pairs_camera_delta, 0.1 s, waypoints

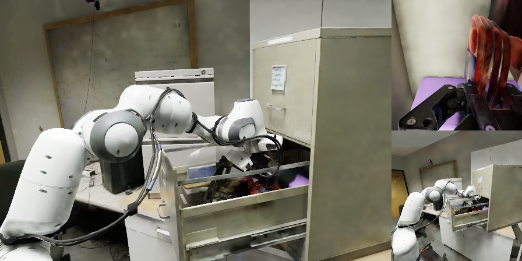R 258 214 948, 28 91 30, -30 -21 93, 25. Camera 680, -5 -97 -23

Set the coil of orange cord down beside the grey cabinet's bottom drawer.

position x=+1 y=+0 z=+2 rotation rx=+0.7 ry=-0.2 rz=-0.7 grip=-25
